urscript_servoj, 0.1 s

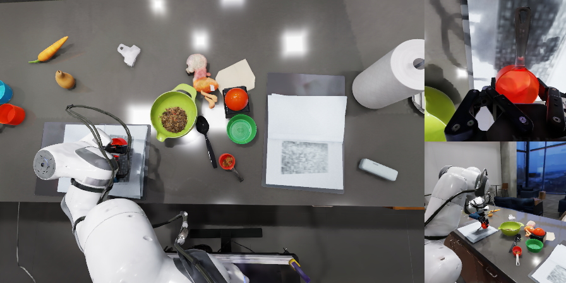R joints 9 31 33 -105 -37 137 63, 544 404 65, 21 -2 -98, 1 100 -2, 71. Camera 448 -16 867, 13 6 -99, -4 -100 -6
servoj([0.1501, 0.5469, 0.5771, -1.8358, -0.6531, 2.3876, 1.0982])
rq_move(50)

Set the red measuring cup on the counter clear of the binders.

servoj([0.0075, 0.3333, 0.6144, -2.1024, -0.5374, 2.5046, 0.9916])
rq_move(165)
